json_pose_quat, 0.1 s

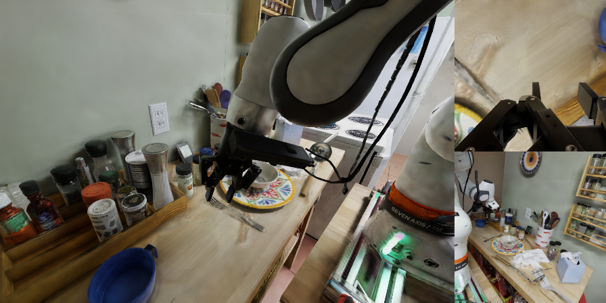R 318 353 134, 14 27 -95, 43 85 30, 46. Camera 88 566 408, 63 -63 -46, -69 -72 4
{"arm": {"position": [0.318, 0.353, 0.134], "rotation": [0.037, 0.228, 0.962, 0.148], "gripper": 0.046}}

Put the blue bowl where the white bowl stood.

{"arm": {"position": [0.318, 0.399, 0.127], "rotation": [0.028, 0.259, 0.957, 0.124], "gripper": 0.045}}
